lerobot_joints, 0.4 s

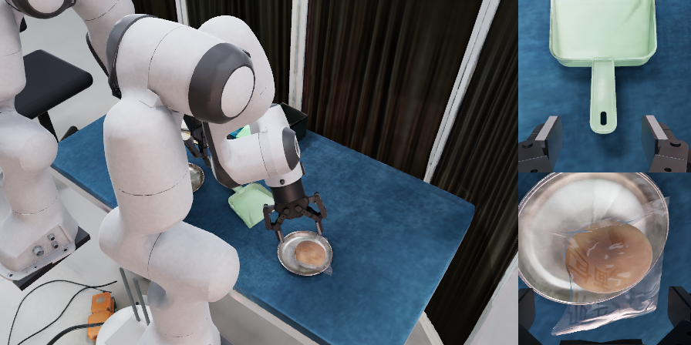R joints 11 0 -9 -157 -42 140 -44, 349 -298 83, -11 -43 -90, 63 -73 28, 85. L joints 7 14 -21 -140 -60 142 93, 434 44 86, -7 -61 -79, -99 15 -2, 51. Camera -305 -687 1016, 57 45 -69, 62 -79 0
{"right_j1.pos": 11.3, "right_j2.pos": -0.4, "right_j3.pos": -9.0, "right_j4.pos": -156.8, "right_j5.pos": -42.1, "right_j6.pos": 140.5, "right_j7.pos": -43.8, "right_grip.pos": 100, "left_j1.pos": 7.0, "left_j2.pos": 14.3, "left_j3.pos": -20.8, "left_j4.pos": -140.3, "left_j5.pos": -59.6, "left_j6.pos": 141.6, "left_j7.pos": 92.7, "left_grip.pos": 60}

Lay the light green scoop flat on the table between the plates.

{"right_j1.pos": 10.7, "right_j2.pos": 2.1, "right_j3.pos": -10.2, "right_j4.pos": -157.0, "right_j5.pos": -45.1, "right_j6.pos": 143.7, "right_j7.pos": -41.9, "right_grip.pos": 100, "left_j1.pos": 6.1, "left_j2.pos": 16.8, "left_j3.pos": -21.8, "left_j4.pos": -140.0, "left_j5.pos": -61.2, "left_j6.pos": 144.5, "left_j7.pos": 93.6, "left_grip.pos": 45}
